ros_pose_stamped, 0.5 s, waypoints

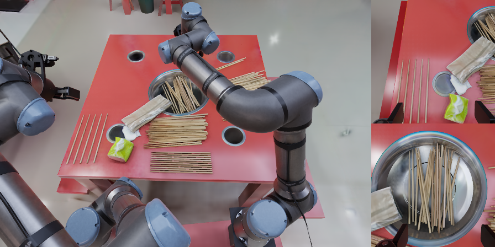R 722 -73 240, 17 5 -98, 31 -95 0, 87. L 378 361 419, 47 -1 -88, -2 -100 0, 88. Camera -116 -46 989, 54 -1 -84, -4 -100 -2
right_pose: {position: {x: 0.7220, y: -0.0728, z: 0.2396}, orientation: {x: -0.983, y: -0.157, z: -0.091, w: 0.013}}
right_gripper: {position: 0.0875}
left_pose: {position: {x: 0.3780, y: 0.3606, z: 0.4191}, orientation: {x: 0.969, y: -0.012, z: 0.245, w: 0.002}}
left_gripper: {position: 0.0875}

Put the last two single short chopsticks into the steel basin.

finished: true
